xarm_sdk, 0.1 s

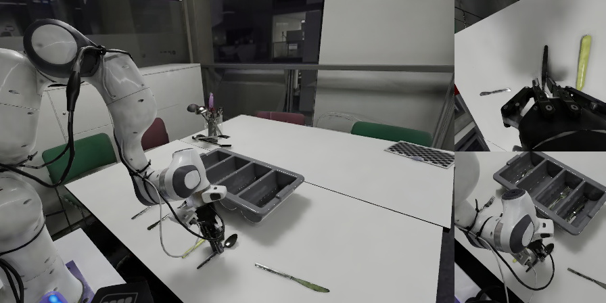R 415 -205 22, -4 -36 -93, 10 93 -36, 28. Camera 35 -645 639, 66 63 -42, 67 -74 -6
arm.set_servo_cartesian([415.1, -205.0, 22.1, -158.7, 0.0, 173.7])
arm.set_gripper_position(267)

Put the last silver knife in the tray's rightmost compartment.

arm.set_servo_cartesian([413.5, -207.1, 37.0, -158.8, 0.0, 172.8])
arm.set_gripper_position(262)
